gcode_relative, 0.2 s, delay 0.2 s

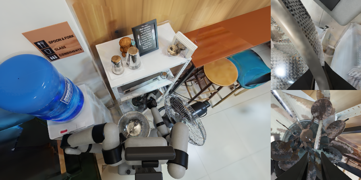R 493 -106 -523, 64 3 -77, 60 -65 47, 18. L 95 155 -544, 35 -20 -91, -53 76 -38, 11. Camera 36 56 680, 36 -2 -93, -3 -100 1

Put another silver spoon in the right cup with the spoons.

T1 G91 G1 X7.2 Y-3.5 Z-3.4 A3.9 B-0.7 C-0.1 S20.3
T2 G91 G1 X0.0 Y0.0 Z0.0 A0.0 B0.0 C0.0 S0.0
